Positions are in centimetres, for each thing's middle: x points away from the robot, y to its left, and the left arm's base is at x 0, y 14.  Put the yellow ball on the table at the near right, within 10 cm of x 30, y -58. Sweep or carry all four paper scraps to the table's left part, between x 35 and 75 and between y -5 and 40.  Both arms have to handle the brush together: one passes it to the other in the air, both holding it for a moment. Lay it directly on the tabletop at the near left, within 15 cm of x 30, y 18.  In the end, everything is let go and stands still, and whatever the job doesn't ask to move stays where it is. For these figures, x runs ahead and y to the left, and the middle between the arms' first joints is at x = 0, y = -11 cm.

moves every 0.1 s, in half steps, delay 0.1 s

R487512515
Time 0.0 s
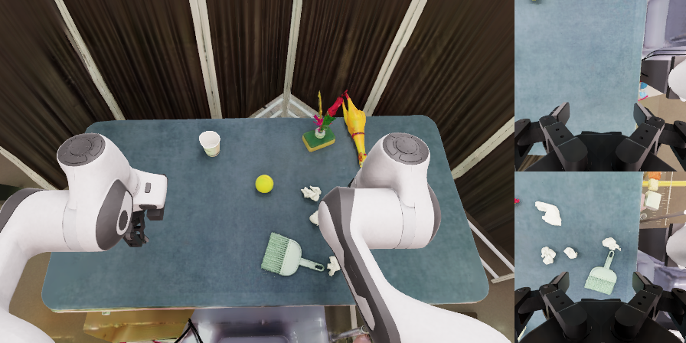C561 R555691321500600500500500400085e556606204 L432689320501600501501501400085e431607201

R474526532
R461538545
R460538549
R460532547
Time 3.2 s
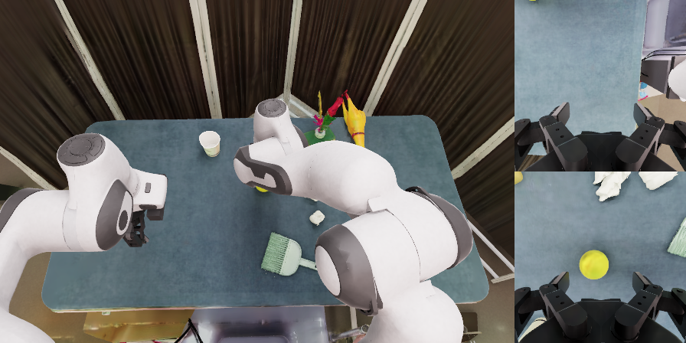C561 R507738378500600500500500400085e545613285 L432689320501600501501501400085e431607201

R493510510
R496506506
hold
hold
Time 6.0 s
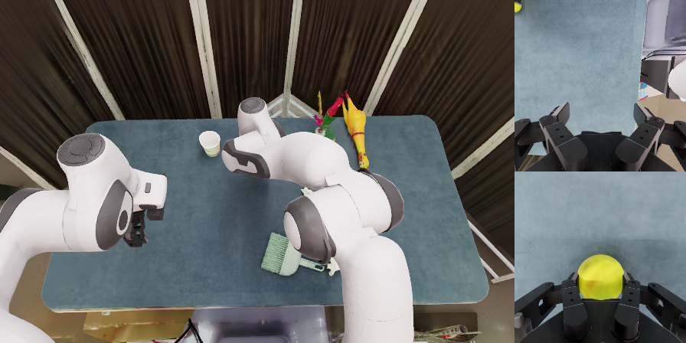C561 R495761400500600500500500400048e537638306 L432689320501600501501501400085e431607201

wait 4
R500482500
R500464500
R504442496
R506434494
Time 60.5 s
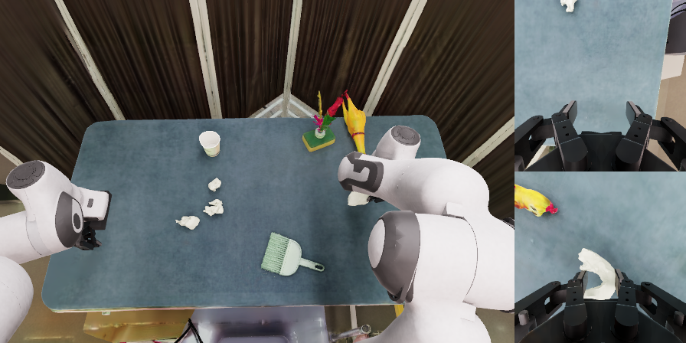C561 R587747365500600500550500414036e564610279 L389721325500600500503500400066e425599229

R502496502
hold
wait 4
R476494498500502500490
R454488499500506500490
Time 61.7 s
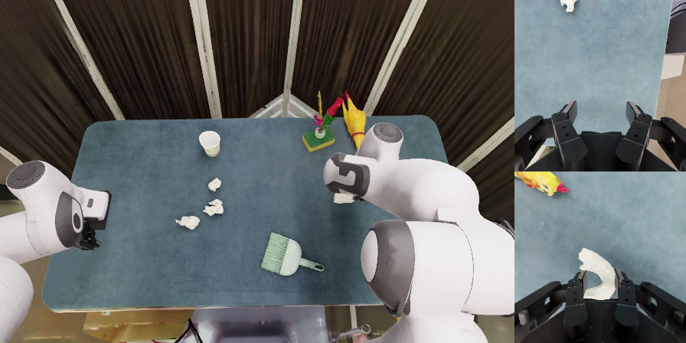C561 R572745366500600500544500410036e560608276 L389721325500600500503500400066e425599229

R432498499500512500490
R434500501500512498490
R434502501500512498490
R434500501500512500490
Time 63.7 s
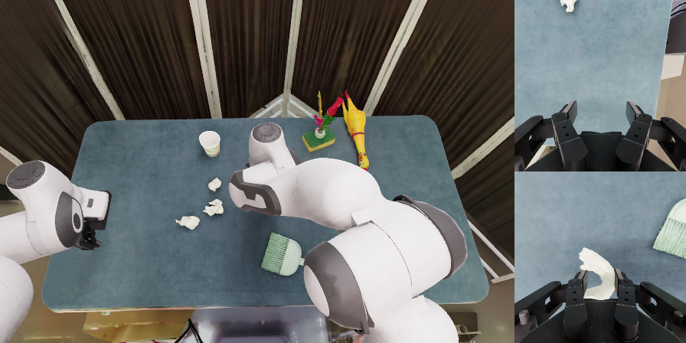C561 R502744366500600500497500400035e540611279 L389721325500600500503500400066e425599229

R432504503500514500490
R432504501500514500490
R431502505500512500490
R432502503500512498490
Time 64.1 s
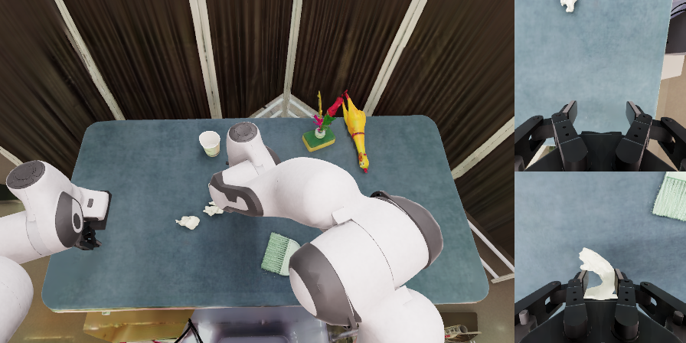C561 R488744366500600500488500401035e535614281 L389721325500600500503500400066e425599229

R432504501500514498490
R432504503500512500490
R432502503500512500490
R432502503498512500490
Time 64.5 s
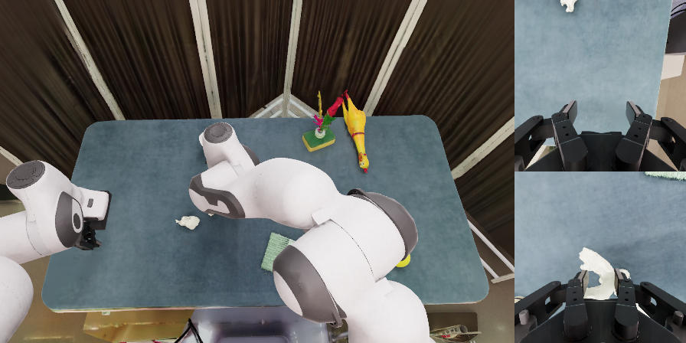C561 R473744366500600500478500402035e529617283 L389721325500600500503500400066e425599229

R430502503500510500490
R430504503500510500490
R432504503500510500490
R432502503498510498490
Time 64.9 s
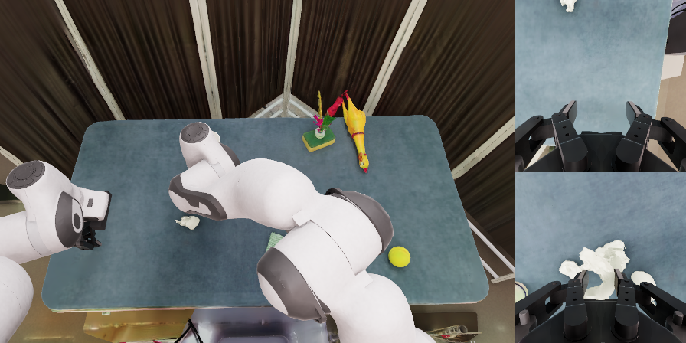C561 R459744366500600500471500404035e523622285 L389721325500600500503500400066e425599229

R432508503500506498490
R432516503
R440534504
R450542504
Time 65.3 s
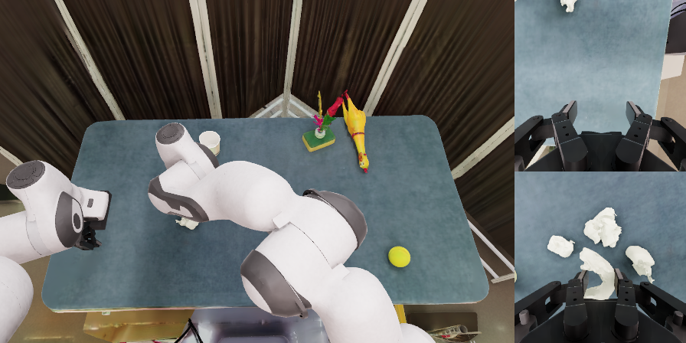C561 R445746366500600500468500405035e516628287 L389721325500600500503500400066e425599229

R471530506
R484526503
R492528501
R490536501
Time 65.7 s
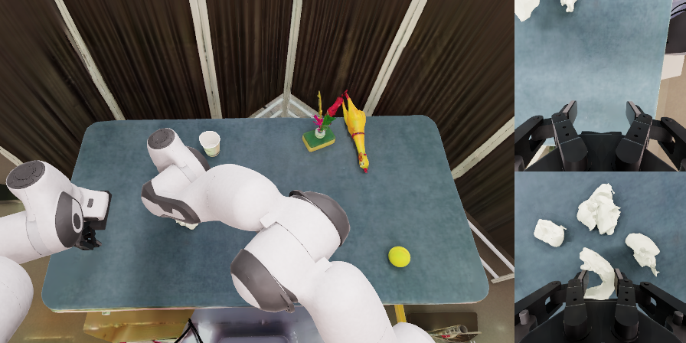C561 R440753366501600500467500405035e512634290 L389721325500600500503500400066e425599229

R488534503
R492516501
R496512502
R498516500
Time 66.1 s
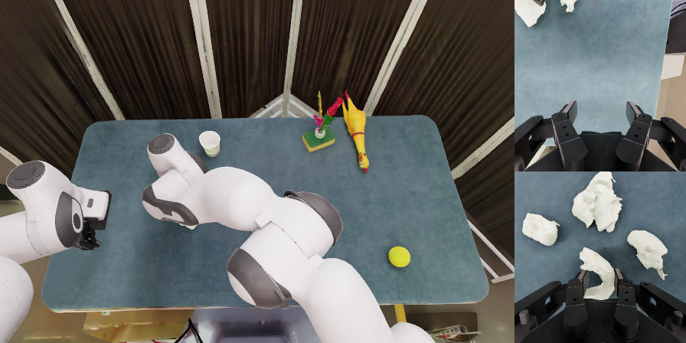C561 R438758366500600500467500405034e510638291 L389721325500600500503500400066e425599229

R498520502
R498518502
R498516502
R498514502
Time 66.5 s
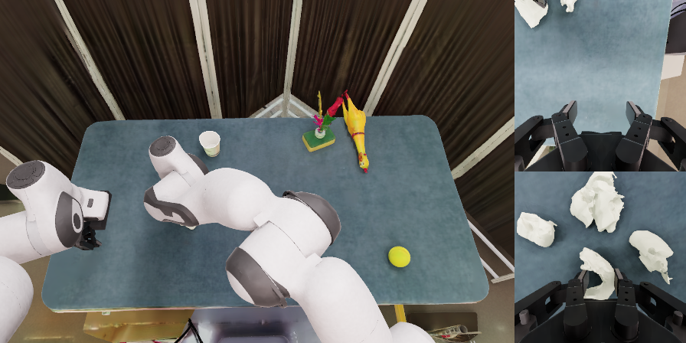C561 R439761366501600500467500405034e510639292 L389721325500600500503500400066e425599229

R496510502500502500530
R496504502500502500530
R498502500500500500530
R498504498500500500522
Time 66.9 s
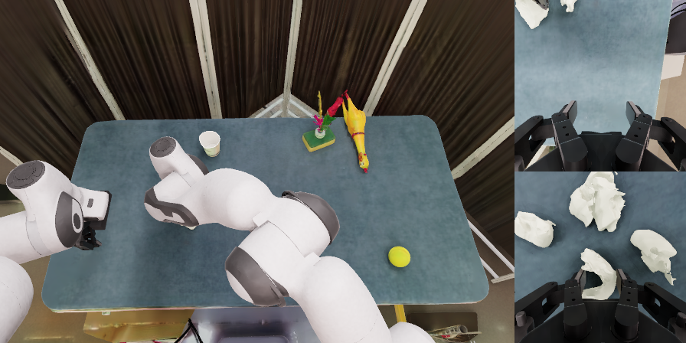C561 R438762367501600500467500406047e509640292 L389721325500600500503500400066e425599229

R498504498500500500513
hold
hold
hold
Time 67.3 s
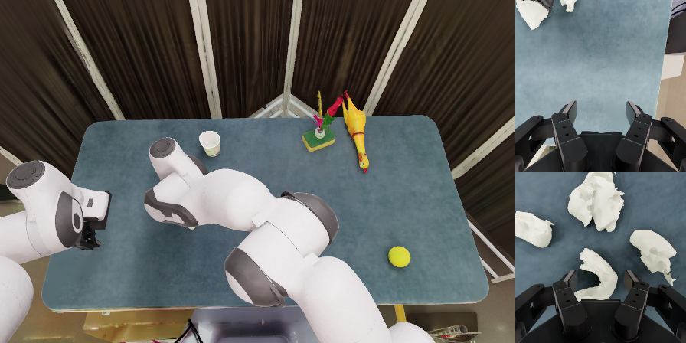C561 R438762366501600500467500406064e509640292 L389721325500600500503500400066e425599229

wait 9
R500474500
R500450500
R506428496
R513426491
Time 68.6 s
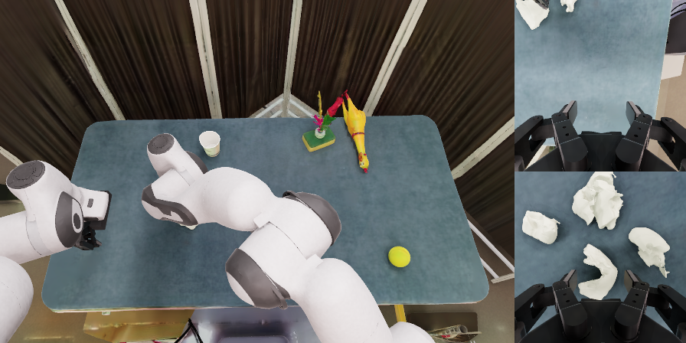C561 R438756367500600500467500406064e510637291 L389721325500600500503500400066e425599229

R527442484500500502500
R540450479502500504500
R556466470
R561478464502500504500
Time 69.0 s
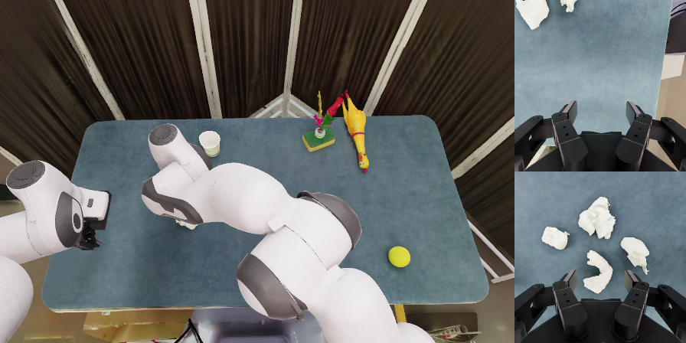C561 R444744364499600501466500406064e516627286 L389721325500600500503500400066e425599229

R563494462502498506495
R563500464502498506495
R565502465502500506500
R561500464502500506500
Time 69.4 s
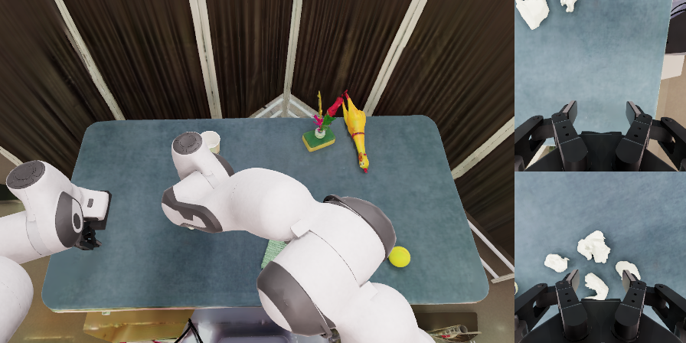C561 R457742358496600502467500406059e524617280 L389721325500600500503500400066e425599229

R563498462502500506500
R563500462502500506500
R561498464502500506495
R561500462502500506495
